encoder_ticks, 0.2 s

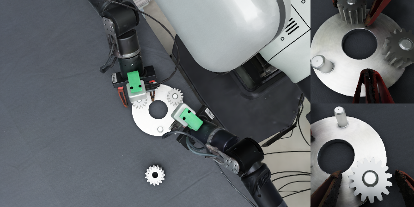R joints -13 138 -42 -78 -56 32, 232 -38 22, 26 66 -71, 93 -37 0, 61. L joints 23 132 -38 85 50 -27, 176 60 19, 24 -70 -68, -95 -31 -1, 0. Camera 290 127 1012, -9 -13 -99, -83 55 0
1896,3616,1569,1164,1416,2413,61,2309,3547,1618,3016,2616,1740,0

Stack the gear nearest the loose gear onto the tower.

1896,3617,1569,1164,1417,2413,28,2313,3547,1611,3009,2626,1741,0
